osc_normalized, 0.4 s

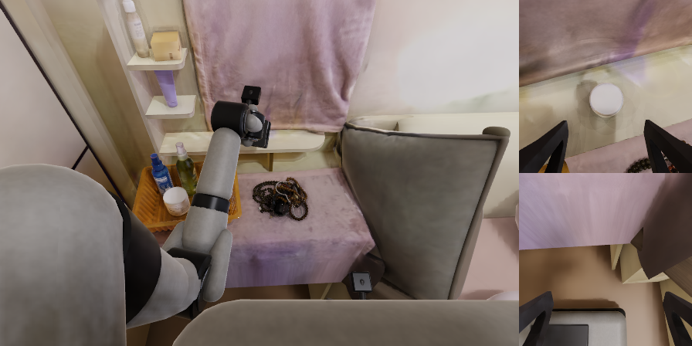R 283 -163 -112, 67 -1 -74, -1 -100 0, 89. L 640 81 146, 70 -16 -70, -22 -98 0, 62. Base. Camera 65 62 589, 70 0 -72, 0 -100 0

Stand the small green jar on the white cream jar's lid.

[0.000, 0.000, 0.000, 0.000, 0.000, 0.000, -0.97, 0.157, -0.047, -0.135, 0.003, -0.007, -0.006, -0.37, 0.000, 0.000, 0.000]
